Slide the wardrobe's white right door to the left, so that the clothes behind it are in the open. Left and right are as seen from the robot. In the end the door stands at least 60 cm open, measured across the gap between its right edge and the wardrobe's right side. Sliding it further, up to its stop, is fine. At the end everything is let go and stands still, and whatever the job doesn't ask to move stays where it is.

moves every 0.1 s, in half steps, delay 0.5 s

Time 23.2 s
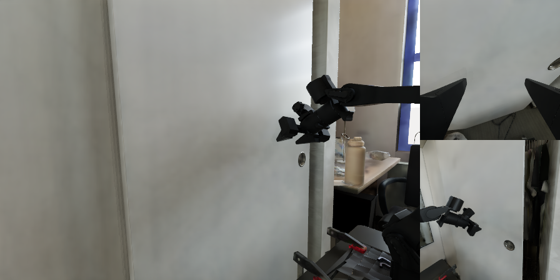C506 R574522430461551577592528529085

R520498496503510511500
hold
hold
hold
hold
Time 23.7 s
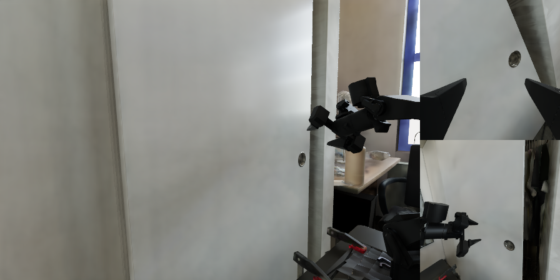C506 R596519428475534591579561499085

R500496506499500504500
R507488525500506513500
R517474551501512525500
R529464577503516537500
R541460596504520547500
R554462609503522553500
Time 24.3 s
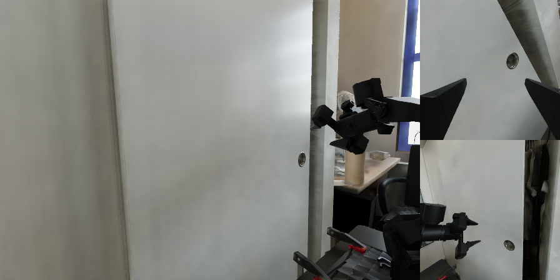C506 R597519428476532592577563498085

R566468614504520555500
R576478615504518555500
R580486607505518553500
R579498595506516548500
R573502576506512542500
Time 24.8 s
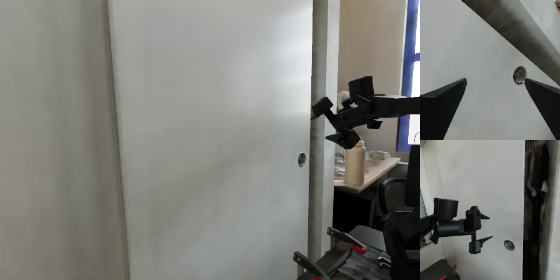C506 R605511448481523595552585489085

R559504557505508532500
R538504535503504518500
R513502515502502506500
R501500504
hold
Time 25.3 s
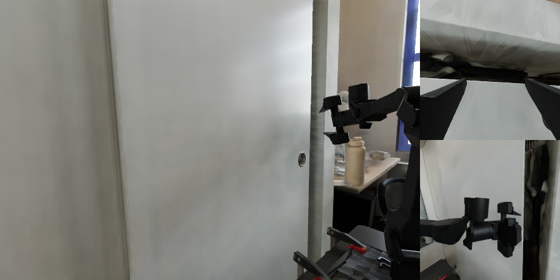C506 R625509473488513598509599488085

hold
hold
hold
hold
R497502509500498500500
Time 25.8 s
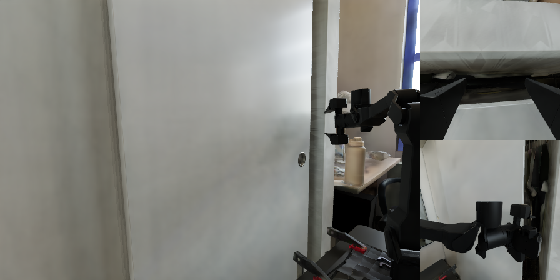C506 R629510478489510599501599490085

R490502522
R487500527500496500500
R485500527500494500500
R487502527
R485502527500496500500
R487500527500494500500
R491500519
R488500516
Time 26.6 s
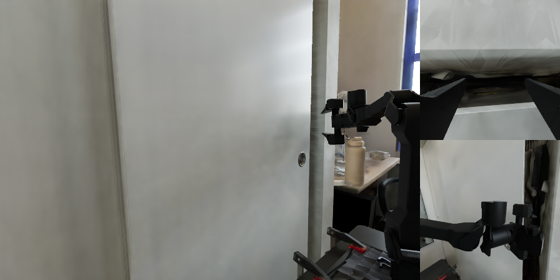C506 R627510482487510599501599490085

R483500520500496500500
R480500523500494500500
R488500516
R486500508500496500500
R485502505
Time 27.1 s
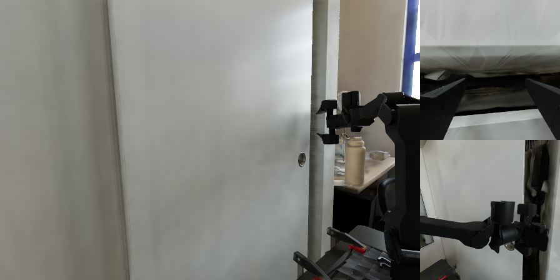C506 R624511488483511598502599489085

R482500495500496500500
R481498487
R485500486
R484500488500498500500
R486500488500496500500
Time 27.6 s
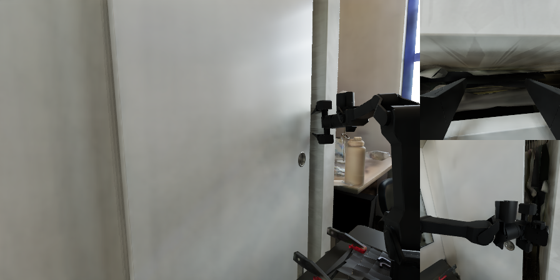C506 R620511491480511597502599489085

R485500486
R488500489
R489500493
R479500487500494500500
R474502483500492500500
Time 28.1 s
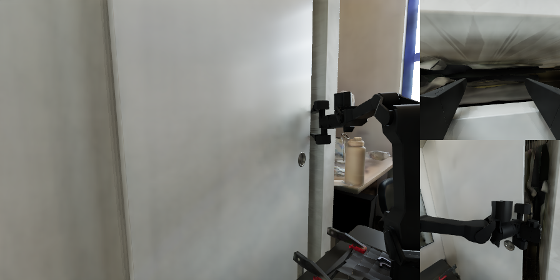C506 R617511489478511597502599489085

R467500481500492500500
R466500479500492500500
R466498479500492500500
R466498479502492499500
R468496478502492499500
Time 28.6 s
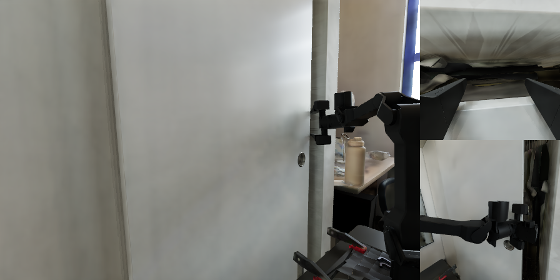C506 R615511486478511597502599489085

R468498478500492500500
R476496484
R477498486
R476498482502494499500
R473496479500492500500
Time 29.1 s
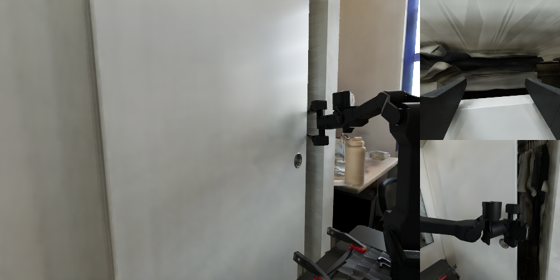C506 R608511481473511596502599490085

R468498478500492500500
R468498478500492500500
R471498480502492499500
R471500480500492500500
R471498480500494500500
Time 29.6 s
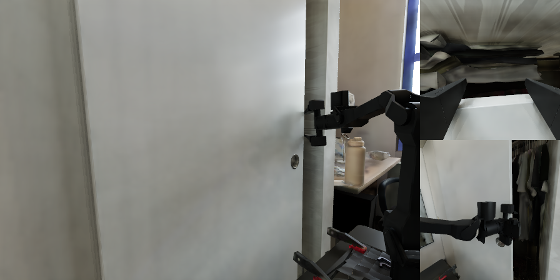C506 R603511477470511595502599489085

R478496484
R476498484502494499500
R473496481502492499500
R473500479500492500500
R470498478500490500500
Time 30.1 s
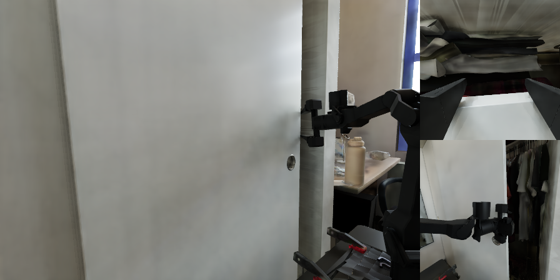C506 R597511472466511593503599489085

R470498478500492500500
R470498478502492499500
R470500478502492499500
R473498479500492500500
R479500485500494500500
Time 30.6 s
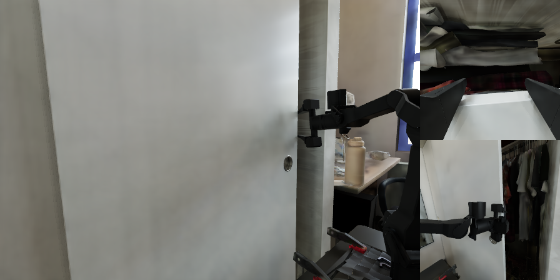C506 R593511469462511592503599490085

R479500485500494500500
R475498480500492500500
R473498479500492500500
R470500478500490500500
R470498476502490499500
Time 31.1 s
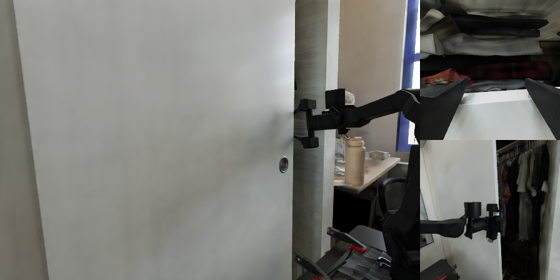C506 R586511464457511590504599490085

R470500478500490500500
R470498478500490500500
R473498479500492500500
R480496483502494499500
R480498483502494499500
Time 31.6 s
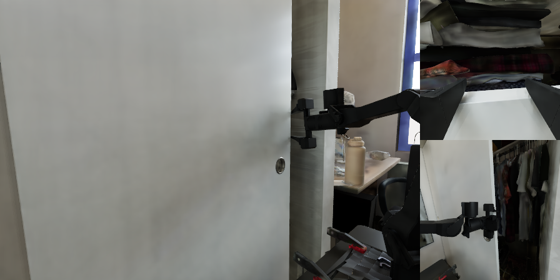C506 R581511459453511587504599490085

R475498480502492499500
R473500479500492500500
R470498478500490500500
R472498475500488500500
R470500478500490500500
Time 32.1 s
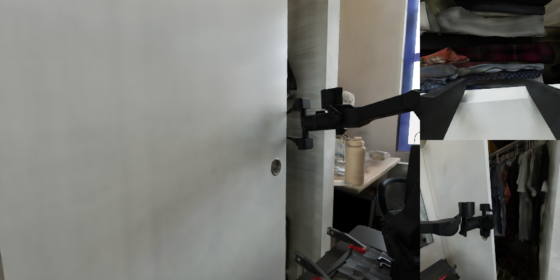C506 R576510455448511585505599491085

R473498479502492499500
R475500478500492500500
R480498483500492500500
R478498484500492500500
R476498482500492500500
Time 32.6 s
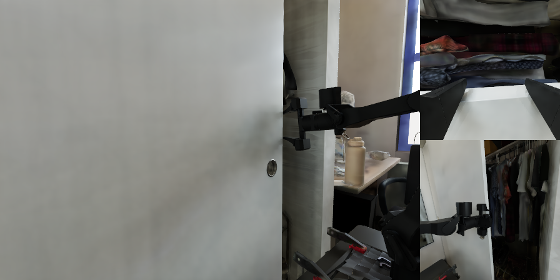C506 R570510450443511581506599491085

R475498478502492499500
R472498477502490499500
R470500478500490500500
R472498477500490500500
R472500477500490500500
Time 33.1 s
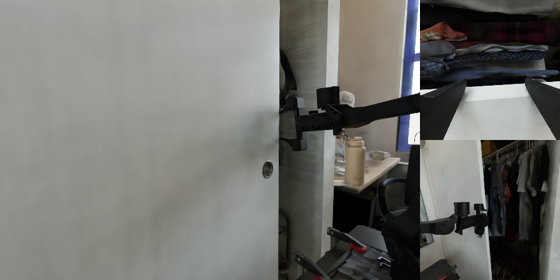C506 R565510447439511579506599491085

R473500479501490502500
R481500485500492500500
R480500483500494500500
R477500480500494500500
R475500478500494500500
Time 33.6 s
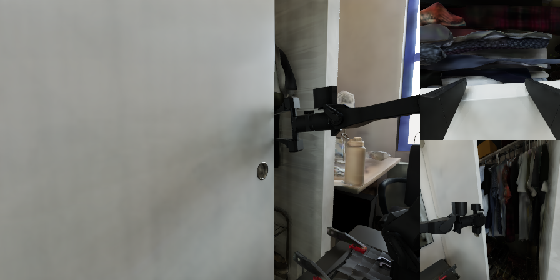C506 R558510442433511574507599492085

R472498477502492499500
R472498477502492499500
R474498476500492500500
R475498478500492500500
R475498478500492500500
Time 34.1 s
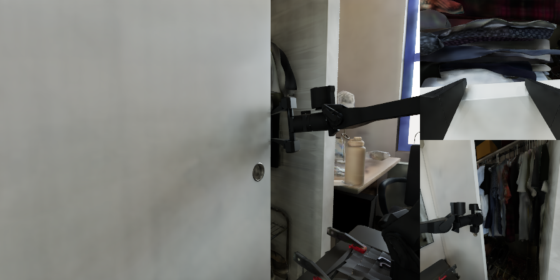C506 R554510438431511571507599492085

R483500484
R480498483
R477498480
R475500478500498500500
R472498477
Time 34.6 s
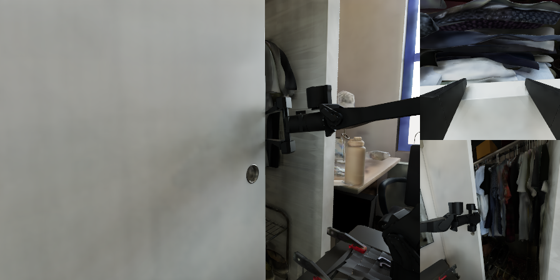C506 R547510433426511567508599492085

R472498477502494501500
R475498478
R475500480
R475502480
R483500484
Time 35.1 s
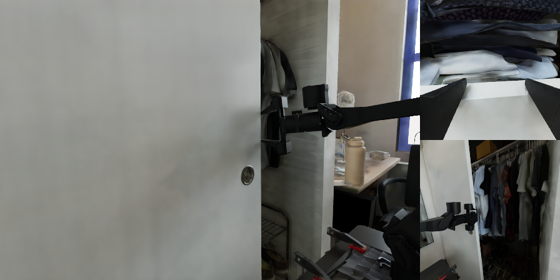C506 R542510429426511566508599493085

R480500483
R478500482
R475500480
R472498477
R472500477
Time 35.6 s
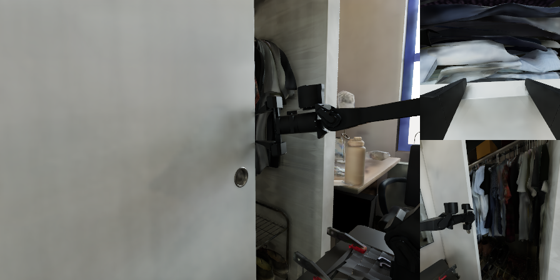C506 R537510425425510565508599494085

R473500479
R475500478
R475500480
R481500485
R480500483
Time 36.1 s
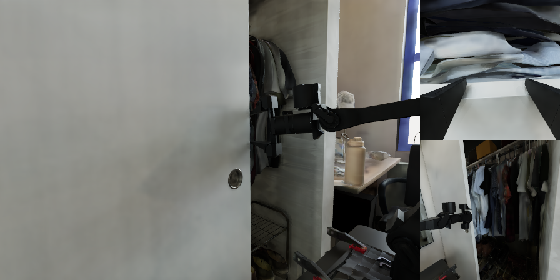C506 R531510420425510565508600494085

R478500482
R475500480
R472500477
R472500477
R473498479
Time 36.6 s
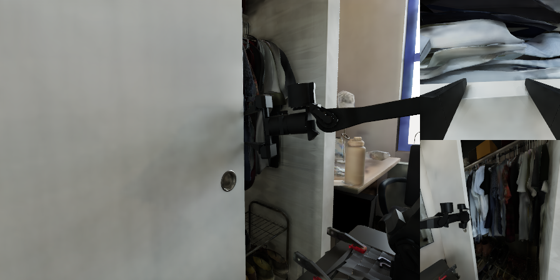C506 R526510416425510565508600494085

R475498478
R475502480
R481500487
R481502487
R478502482
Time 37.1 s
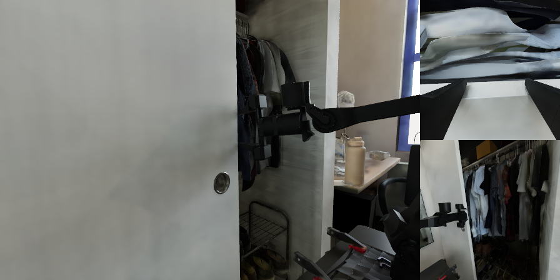C506 R520510412425510565508600494085

R478500482
R478502482
R478500482
R481500485
R484500488
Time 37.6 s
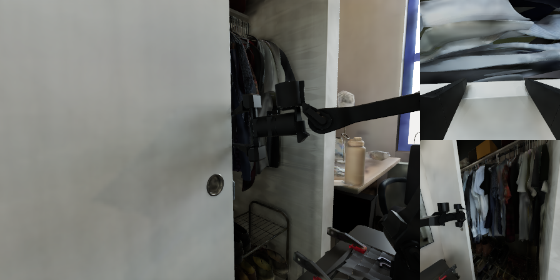C506 R516510408425510566508600494085

R486500488
R488500489
R489500491
R488500489
R489500491
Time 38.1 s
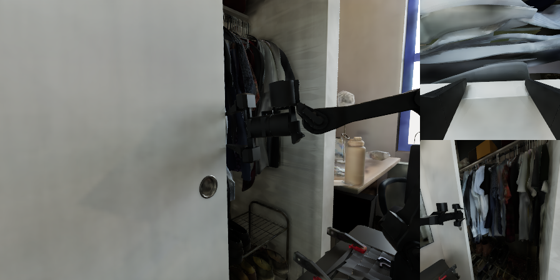C506 R511510404425510565508600494085

R489500491
R489502491
R489502493
R498502494
R503502495
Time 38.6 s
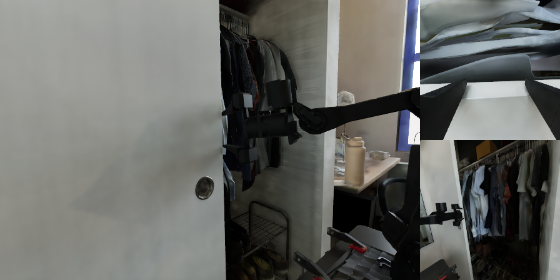C506 R509510403425510565508600494085

R508502498
R508500500
R511500501
R508502500
R510500499
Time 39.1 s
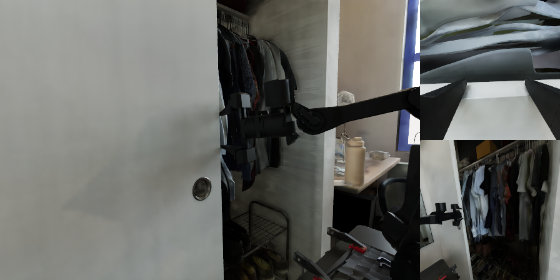C506 R507510401424510565508600494085

R506500498
R502500501
hold
hold
hold
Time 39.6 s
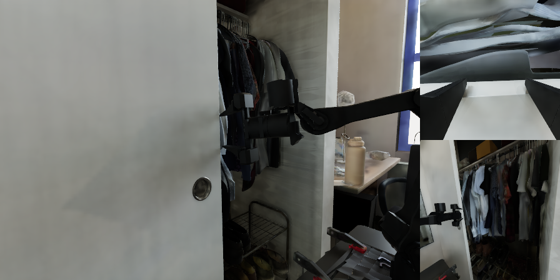C506 R509510401424510564508600494085

R518498484500496500500
R556498450499490498500
R584500427500486500500
R574504440500490500500
R538504474
R511500495
hold
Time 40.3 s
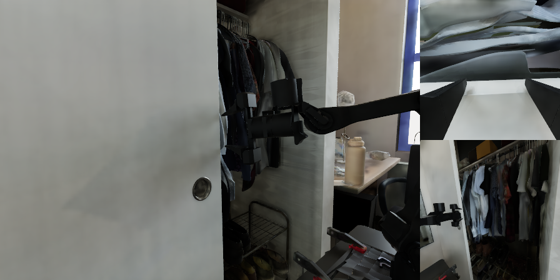C506 R514510397422510562508599495085

hold
hold
hold
hold
hold
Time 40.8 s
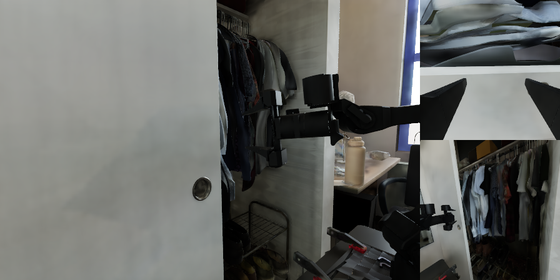C506 R524510389419510558509600495085

hold
hold
hold
hold
hold
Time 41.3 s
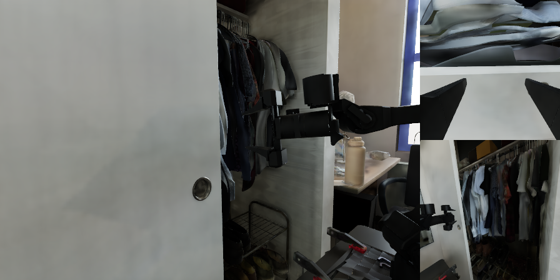C506 R524510389419510558509600495085

hold
hold
hold
hold
hold
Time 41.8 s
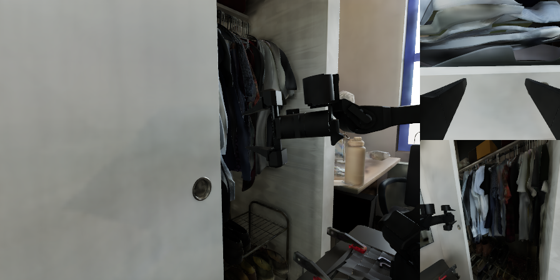C506 R524510389419510558509600495085

done
